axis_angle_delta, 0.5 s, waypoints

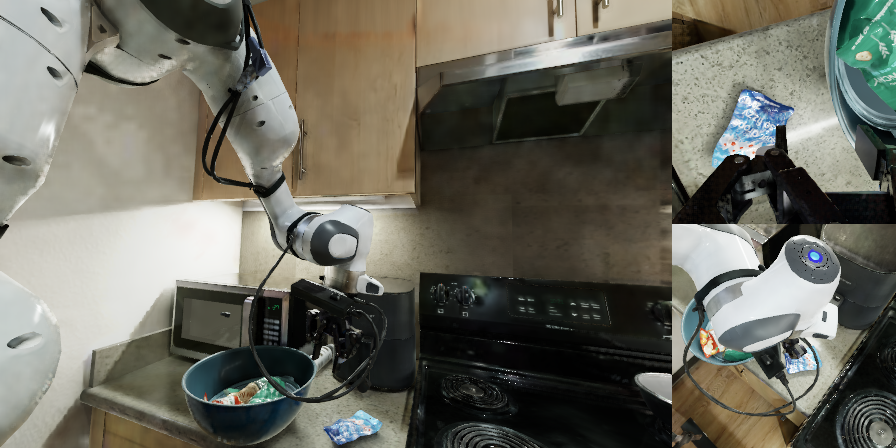R 534 -59 168, 3 19 -98, 21 96 19, 54. Camera -36 -300 428, 93 37 7, 37 -93 3

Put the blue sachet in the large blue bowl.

position: 4.3 -4.2 -2.7; rotation: -0.38 0.18 -0.91 12.0; gripper: 6.2
